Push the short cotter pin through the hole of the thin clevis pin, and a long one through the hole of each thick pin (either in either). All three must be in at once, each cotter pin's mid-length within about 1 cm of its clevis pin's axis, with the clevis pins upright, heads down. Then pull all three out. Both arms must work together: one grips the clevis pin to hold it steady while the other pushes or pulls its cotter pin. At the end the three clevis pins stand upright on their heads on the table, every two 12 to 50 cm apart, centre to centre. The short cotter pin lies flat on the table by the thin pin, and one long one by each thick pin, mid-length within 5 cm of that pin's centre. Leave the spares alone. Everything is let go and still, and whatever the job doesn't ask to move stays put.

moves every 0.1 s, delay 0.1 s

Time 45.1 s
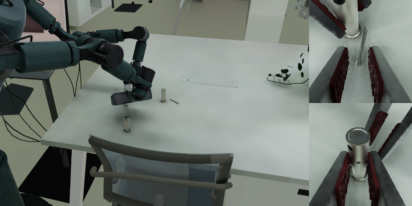C533 R469682543474557578595499532013e457585451 L471686549476589462414499552014e415626574

L500507501
hold
hold
hold
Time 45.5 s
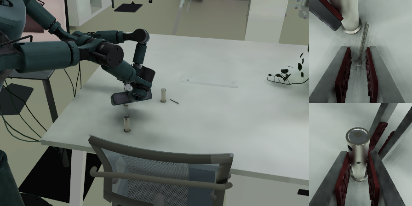C533 R469682543474557578595499532013e457585451 L471689549476589462414499552012e415626574

L499497499
L499494499
L500499499
L500505500
L500504500
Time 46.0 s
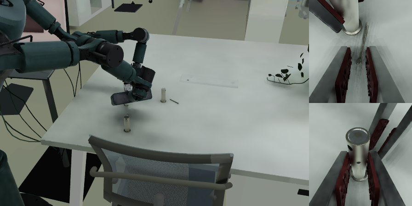C533 R469682543474557578595499532013e457585451 L471688549477589462414500551012e415627574

hold
hold
hold
L500497500
L500494499
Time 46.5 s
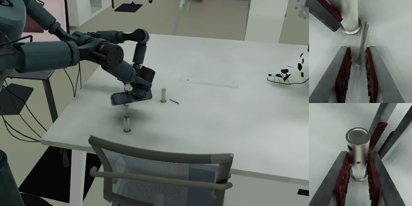C533 R469682543474557578595499532013e457585451 L471689549477589462414499551012e415627574

L500499499
L500505500
L500504500
hold
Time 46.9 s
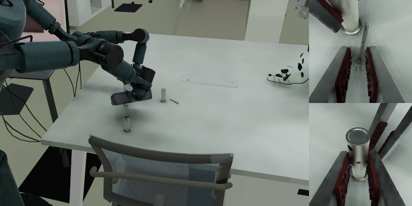C533 R469682543474557578595499532013e457585451 L471688549477589462414499551012e415627574

hold
hold
L500500500500500500495
L500500500500500500495
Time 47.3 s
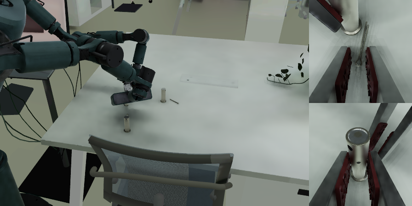C533 R469682543474557578595499532013e457585451 L471689549477589462414499551009e415627574

L500500500500500500495
L500500500500500500495
hold
hold
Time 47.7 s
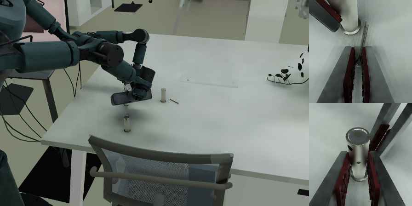C533 R469682543474557578595499532013e457585451 L471689549476589462414499551005e415627574

hold
L501494500500500500506
L501489501
L501489504
L503489506
L503493503
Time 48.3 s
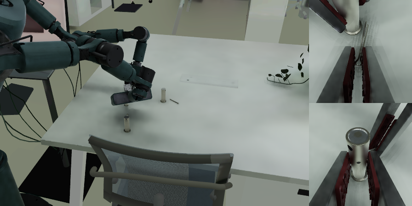C533 R469682543474557578595499532013e457585451 L472685550477590462414500552005e415626574

L501498501
hold
hold
L503494505500498500500
L506489510500496500500
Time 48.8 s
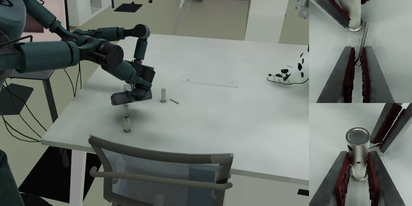C533 R469682543474557578595499532013e457585451 L472684551477590462414500551005e416624575

L507482511499488501500
L507477509498480502500
L504483506498483501500
L502490504498489500500
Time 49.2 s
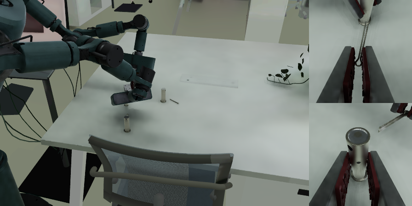C533 R469682543474557578595499532013e457585451 L476676555484589456406499533005e415624577

L499496500500495500500
L498499497
L497500496
L497500496
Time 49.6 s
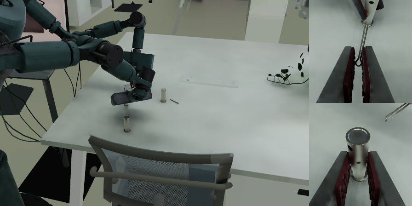C533 R469682543474557578595499532013e457585451 L475674555487588455403500526005e414627576

L498500497
hold
hold
hold
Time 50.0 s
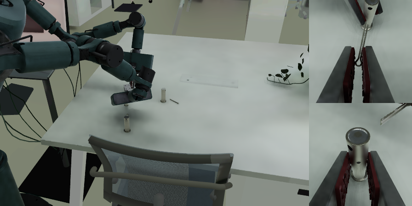C533 R469682543474557578595499532013e457585451 L475674554487588455403499526005e413628575

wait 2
L500501500501499500500
L499501499
L499500498
L499500498
L499500498
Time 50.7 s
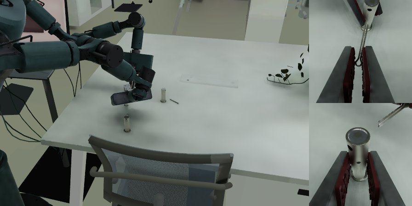C533 R469682543474557578595499532013e457585451 L474674553488589456403499525005e413628575

hold
hold
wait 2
L498500498
L497500495501499499500
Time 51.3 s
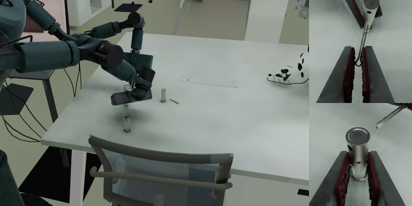C533 R469682543474557578595499532013e457585451 L474674553488589456403499525005e413629574

L497500494
L497500495
L499500496
L500501497501500500500
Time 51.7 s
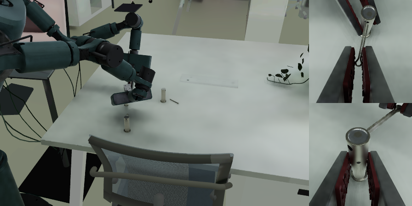C533 R469682543474557578595499532013e457585451 L473674551489589457403500524005e412631573

L500501498
L499500498
L499500498
L499500498
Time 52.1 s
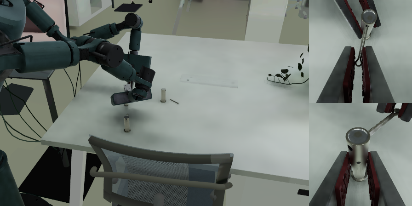C533 R469682543474557578595499532013e457585451 L473674550489590457403500525005e411631572

hold
hold
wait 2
L498500496
L496499493
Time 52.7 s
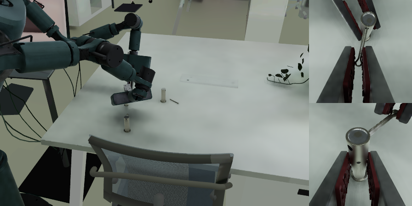C533 R469682543474557578595499532013e457585451 L473674549489590457403500524005e411632571

L495500492
L495500492
L497500495
hold
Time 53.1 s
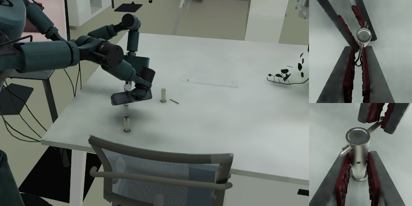C533 R469682543474557578595499532013e457585451 L471674546489590457403500524005e410633569

hold
hold
R500500500500500500530 L500500500501500499514
R500500500500500500530 L500500500501500499509
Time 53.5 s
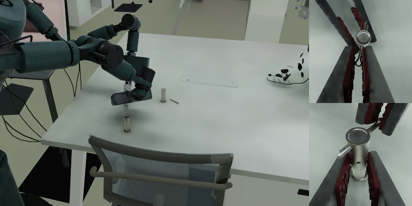C533 R469682543474557578595499532017e457585451 L471674546489590457403500524009e410633569

R500500500500500500520
hold
hold
hold
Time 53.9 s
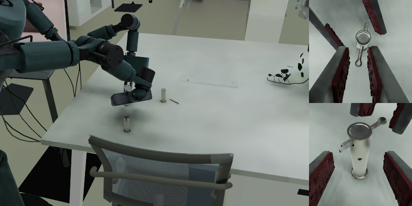C533 R469682542474557578595499532042e457584450 L471674546490590458403500524014e410633569

hold
R502496494 L504494505499498500500
R504491488 L509488511499496500500
R518487487503508501500 L524485513498485500506
R530485488505515501500 L537484514497474501506
R540492497507523502500 L541484514497470500500
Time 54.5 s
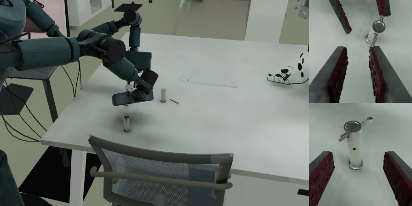C533 R473679538480555581597499525042e460580448 L477670550495589454400499508019e412630570

R544497508509528502500 L541484513497470499500
R545500509509529501500 L530489509498479499500
R545500508509529500500 L519493505499487499500
R542501507508528500500 L508497502499494499500e499501506
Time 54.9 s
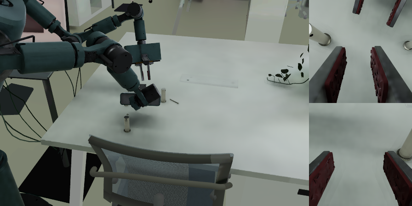C533 R492676541514543589599498485042e466582443 L492664555513587453404499472020e415626571

R538501507507526500500 L502499501e498503508
R526501506505518499500
R515501504504511500500
R507501502502505500500
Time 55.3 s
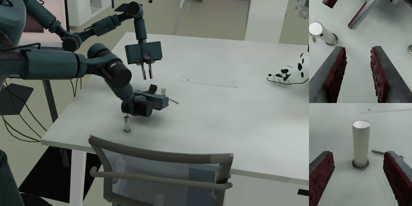C533 R506677543542535583589499455042e466589443 L493663555516587453405500469020e415626572

hold
hold
hold
hold
R503504508500500500487
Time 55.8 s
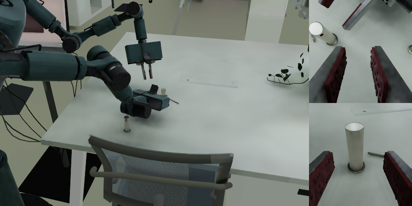C533 R507677543545534583588500453042e465592444 L493663555516587453405500469020e415626572

R506509515500500500487
R506511518500500500494
R505511518
R502507510500499500470
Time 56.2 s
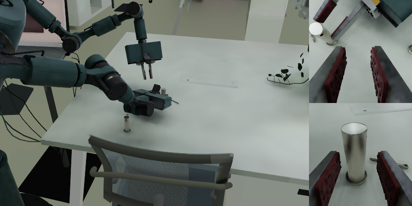C533 R510680549545534583588500452031e462598445 L493663555516587453405500469020e415626572

R500503502500499500470
R500501500500500500482
R500500500500500500482
R500500500500500500482
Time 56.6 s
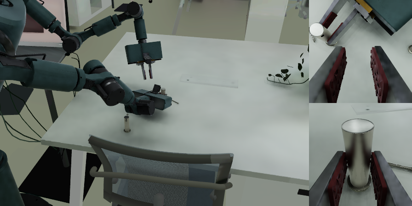C533 R510681551544534583588500453019e461602445 L493663555516587453405500469020e415626572

R500494500
R499488500
R501491500
R502496501
hold
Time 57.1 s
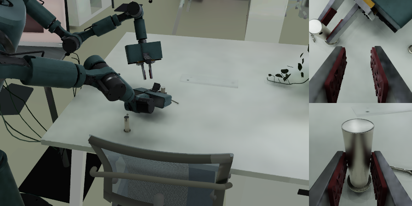C533 R509679551544535583588500453019e462599445 L493663555516587453405500469020e415626572

hold
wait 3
R504494492500504500490 L508504498499495500508
R509488483500508500490 L517509497499490500508
R520494467500517501490 L534520494498480499500
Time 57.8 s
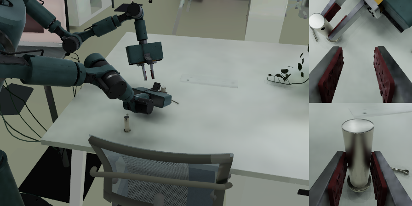C533 R510677549547534581587500450019e462597445 L496665555518587453407500463026e415626572

R528504452500524500490 L548528491497472498500
R520515464500518501490 L551531489497470497500
R510520483500509501490 L552530490497470497500
R504512493500504500490 L531526493498483498500e504494501
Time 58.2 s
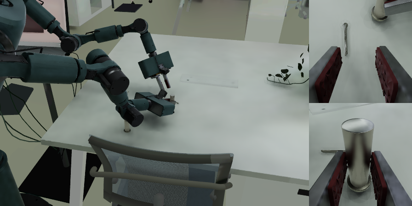C533 R519680534566535566571500430019e464594444 L515677552539584462430500429028e415625567

R500504498 L511520497500495499500e501499507
L502512501
L500503500
hold
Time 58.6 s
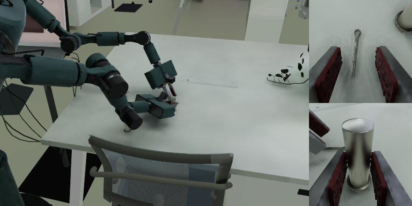C533 R520681533568534565569500428019e463597444 L520684550543583465437499422028e416624567

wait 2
L502504502500500499495
L503509503500501499495
L502511502500501500491
L502510501500500500491
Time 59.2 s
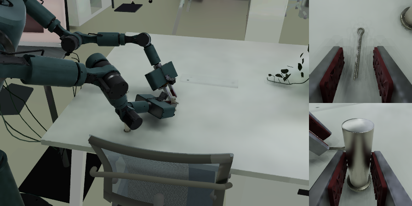C533 R520681533568534565569500428019e463597444 L521687550544583465437500422022e416623568

L501506501500500500491
L500502500500500500492
L501500500500500500494
L500500500500500500495
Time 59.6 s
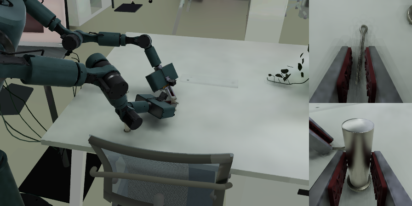C533 R520681533568534565569500428019e463597444 L522688551544583464437500422009e417622569

L500500500500500500495e499503504
hold
hold
hold
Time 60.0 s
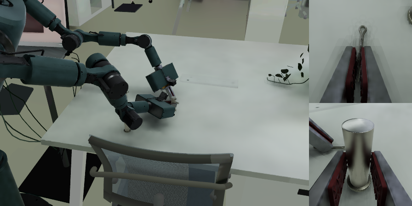C533 R520681533568534565569500428019e463597444 L522688551544583465437500422003e417622570

hold
L500495500500500500506
L500490500
L500488500
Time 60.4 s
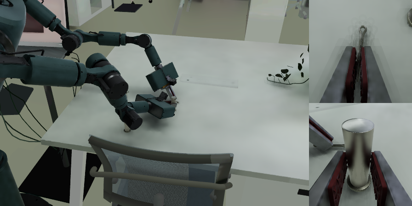C533 R520681533568534565569500428019e463597444 L522687551544582465437500422003e417622570

L500488500
L500494500
hold
hold
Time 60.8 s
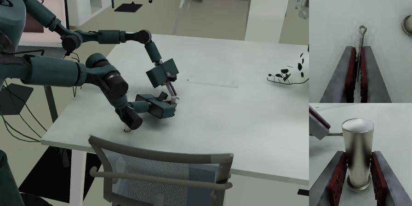C533 R520681533568534565569500428019e463597444 L522683551544582465437501422003e417622570

hold
L493499502501503501500
L487499505503507503500
L473500513506514505500
L461500519508521507500
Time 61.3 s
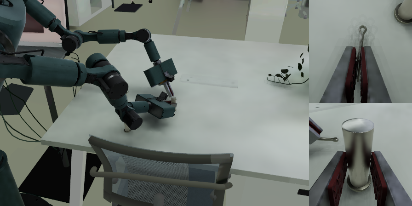C533 R520681533568534565569500428019e463597444 L518683553538585464431501428003e417623571

L455500526510524508500
L453499529512525508500
L456499533513525507500
L457500536513526506500e493507523
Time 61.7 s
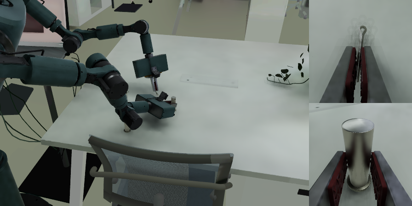C533 R520681533568534565569500428019e463597444 L502682562519593467412502453003e415625577

L462500536512524504500
L465501535512523503500
L477505524508515502500
L487509513505507501500
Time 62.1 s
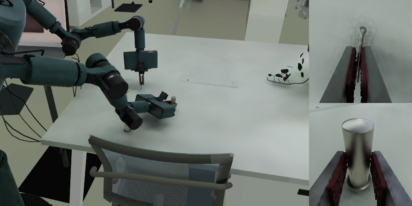C533 R520681533568534565569500428019e463597444 L484682578502598483400501491003e411629586

L495506505502503500514
L498502501500501500510
hold
hold
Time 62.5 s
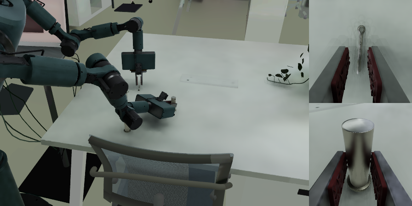C533 R520681533568534565569500428019e463597444 L482684580501599485400501496014e410630588

hold
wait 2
L501492498500497500500
L502484497499494500500
L506476491497483500507
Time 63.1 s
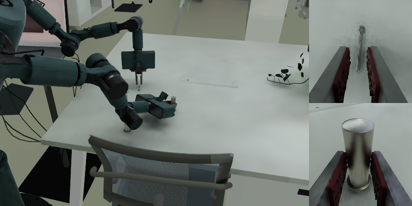C533 R520681533568534565569500428019e463597444 L482683580501599485400500494013e410630588

L509471485496473499507
L512470483495470498500
L512472484495469497500
L513475486495469496500e502502472
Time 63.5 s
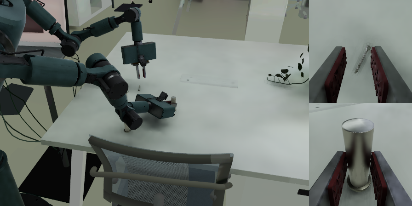C533 R520681533568534565569500428019e463597444 L486671574510598481411500454020e411630581

L513478487495469496500e501502471
L513486490496468496500
L513492492497468496500
L512496494497468495500
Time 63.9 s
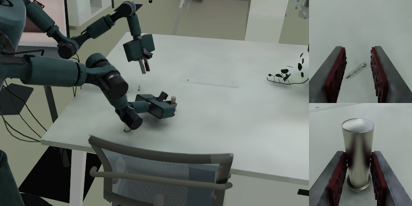C533 R520681533568534565569500428019e463597444 L491663570525596484443501418020e411631570

L511498496498469495500
L509500498498469495500
L508500500499468494500
L505500502500468494500
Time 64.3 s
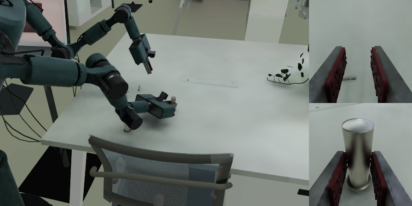C533 R520681533568534565569500428019e463597444 L496662569537593496489501401020e408634559

L503500503501469494500
L500501505501469495500
L498501505502469495500
L495504506503468495500
